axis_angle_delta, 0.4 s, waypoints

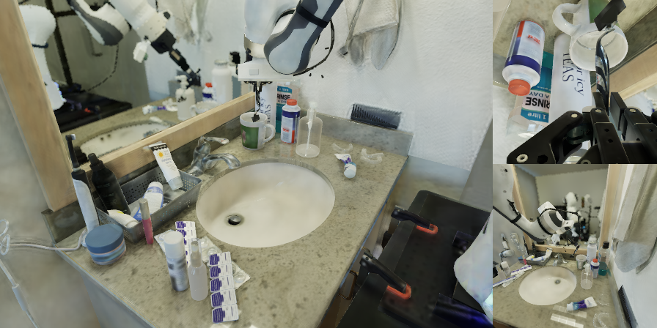R 678 -189 222, 38 -45 -81, 78 63 2, 14. Camera 112 575 504, 54 -68 -50, -78 -62 0

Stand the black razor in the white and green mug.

position: 0.9 -0.9 1.0; rotation: -0.99 -0.15 0.08 2.3; gripper: 0.0
